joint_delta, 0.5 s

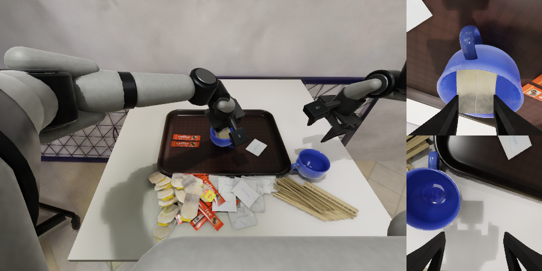R joints 29 120 43 -122 31 -1 -62, 479 -272 121, 7 21 -97, 94 31 14, 61. L joints -64 26 -74 -90 -40 -4 -62, 544 -7 74, 31 -5 -95, -36 92 -17, 35. Torso joints 530. Base. Camera 65 60 526, 70 0 -72, 0 -100 0

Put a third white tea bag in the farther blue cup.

L500497500505500501500510 B500500500
